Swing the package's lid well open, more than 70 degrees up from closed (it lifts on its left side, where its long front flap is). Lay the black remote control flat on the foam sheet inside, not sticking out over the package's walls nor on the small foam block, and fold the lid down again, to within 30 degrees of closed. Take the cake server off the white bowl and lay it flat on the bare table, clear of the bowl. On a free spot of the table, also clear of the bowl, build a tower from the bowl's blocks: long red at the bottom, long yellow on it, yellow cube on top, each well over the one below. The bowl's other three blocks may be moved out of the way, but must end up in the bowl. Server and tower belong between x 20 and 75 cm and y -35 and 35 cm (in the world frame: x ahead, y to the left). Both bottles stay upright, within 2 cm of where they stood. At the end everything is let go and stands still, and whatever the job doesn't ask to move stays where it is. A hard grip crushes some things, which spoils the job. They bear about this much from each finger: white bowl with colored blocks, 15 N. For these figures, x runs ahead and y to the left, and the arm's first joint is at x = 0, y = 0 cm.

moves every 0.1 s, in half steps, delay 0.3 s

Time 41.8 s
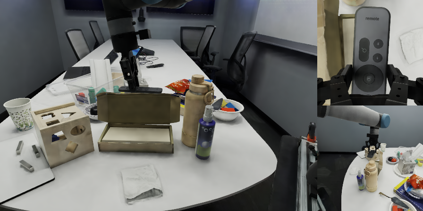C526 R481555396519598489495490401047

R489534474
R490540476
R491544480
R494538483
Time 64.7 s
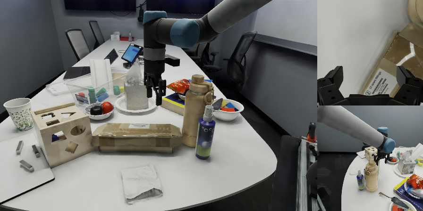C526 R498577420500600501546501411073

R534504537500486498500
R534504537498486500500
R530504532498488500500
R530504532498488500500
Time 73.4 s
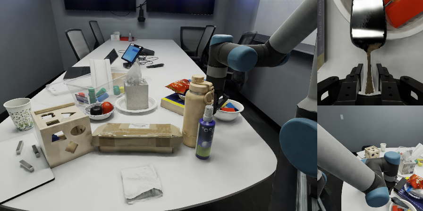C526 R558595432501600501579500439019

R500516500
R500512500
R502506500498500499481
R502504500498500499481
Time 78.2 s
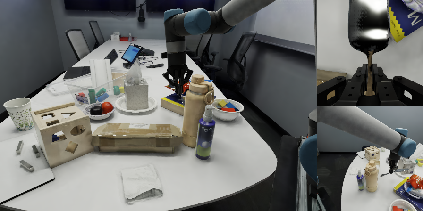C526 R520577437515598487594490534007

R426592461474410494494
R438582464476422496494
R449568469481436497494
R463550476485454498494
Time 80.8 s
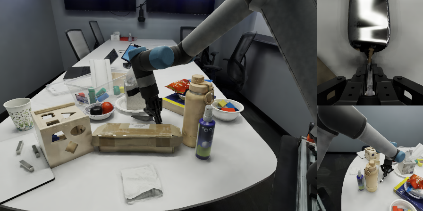C526 R502605428530594485546500589007

R504504499500502500520
R504504499500502500515
R504502499
hold
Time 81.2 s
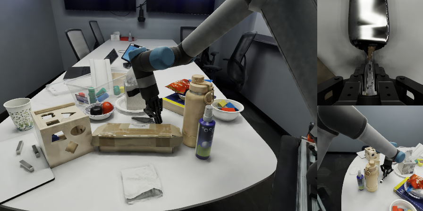C526 R503605428530594484546500589019

hold
hold
hold
hold
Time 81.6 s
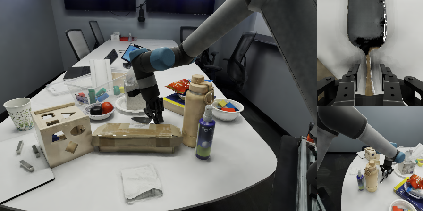C526 R503606428530594484547500588027

hold
R498480500
R498462500
R498436500500498500540
R499412502500498500540
R503414503500500500540
R507420504502502501540
R527418508504510501540
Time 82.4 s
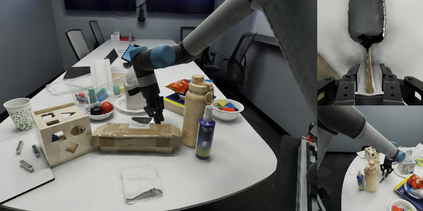C526 R503603428530594484547500588027

R544412512507518502526
R540430511505516503511
R533448508505514503510
R519468503502508501505
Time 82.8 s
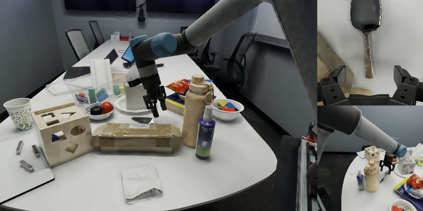C526 R505593428530594484548500588066

R511482501
R504490501
R502494500
R502496500
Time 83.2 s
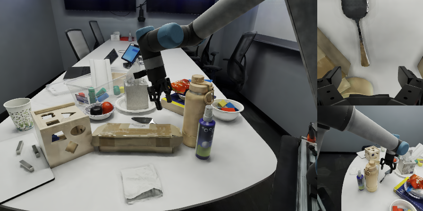C526 R509586429528595484553499585076

hold
hold
hold
hold
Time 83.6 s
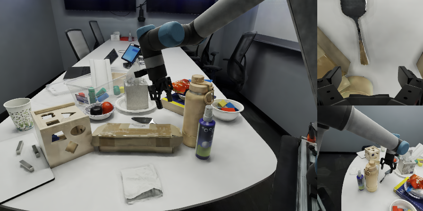C526 R509586429528595484554499584076

hold
R515500511502506501500
R560500535507526504500
R624500566515554511500
R698500591522584515500
R762500600530610519500
R721500577525592517500
R748502562529604516500
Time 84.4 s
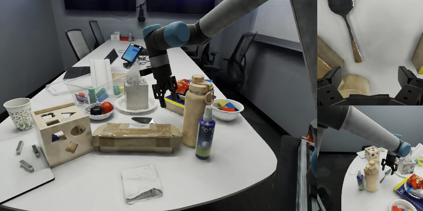C526 R516586433525595484562497579076

R759502539531610515500
R706502523526588512500
R708504506526590512500
R684504494525584510500
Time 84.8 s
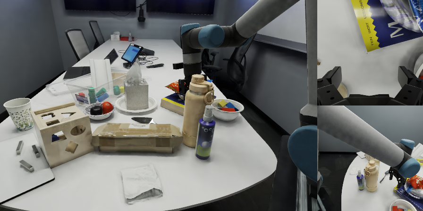C526 R549586444510599488591496541076

R652504489521570509500
R607504490514550507500
R564502492509530504500
R534502496504516501500
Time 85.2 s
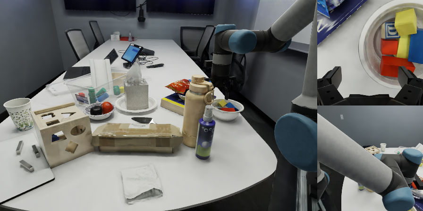C526 R571586445503600495600498509076

R516500498502508501500
R506500501
hold
hold
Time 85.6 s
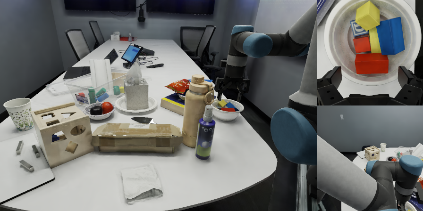C526 R581586444500600499600500492076

hold
hold
hold
R500512500500500500488
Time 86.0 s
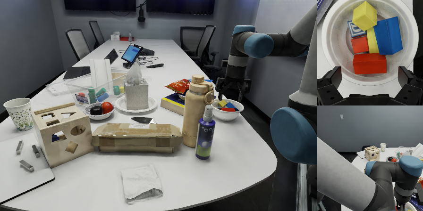C526 R581586444500600500600500491076

R500524500500500498488
R500536500500498498488
R500546498
R500550498500498498495
R500552498
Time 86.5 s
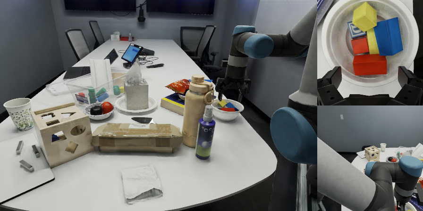C526 R581587444500600500600500491073

R499546496
R499538496
R499530496
R499526496
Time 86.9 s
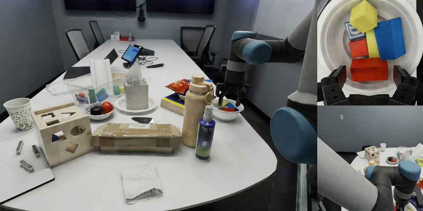C526 R582593444501600501600500491064

R499522496
R499518496
R499514496
R498510499498500500460
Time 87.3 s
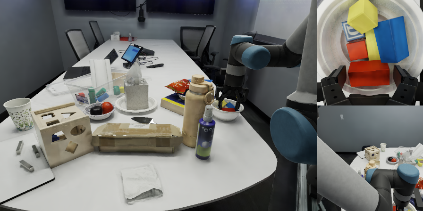C526 R582596444501600501600499491064

R498506499498500500460
R498506499498500500460
R500504498
R500502498500500500460
